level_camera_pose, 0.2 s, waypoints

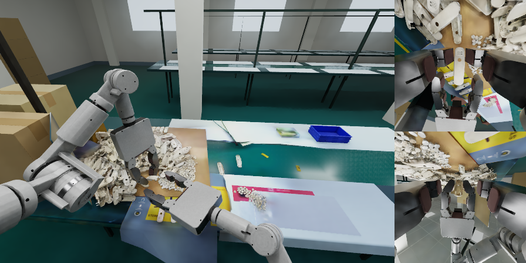R -169 579 459, -77 24 59, -61 0 -79, 101. L -222 598 502, 12 99 -12, 59 2 80, 26. Base. Camera 662, 0 55 83, 100 0 0
R458645365423524559439500421101 L445650375512599488559502580026 B500500500

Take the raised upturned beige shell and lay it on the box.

R459644364 L445650375512599488559502580025
